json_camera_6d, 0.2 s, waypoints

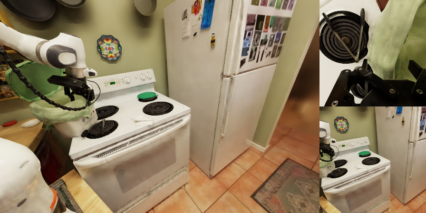R -451 -13 652, -21 85 48, -98 -22 -5, 88. Camera 392, -9 -90 -42
{"arm": {"position": [-0.451, -0.013, 0.652], "rotation": [-0.058, 0.481, -0.875, -0.975, -0.215, -0.054], "gripper": 0.088}}

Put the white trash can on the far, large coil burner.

{"arm": {"position": [-0.453, -0.004, 0.657], "rotation": [-0.058, 0.483, -0.874, -0.974, -0.219, -0.057], "gripper": 0.088}}
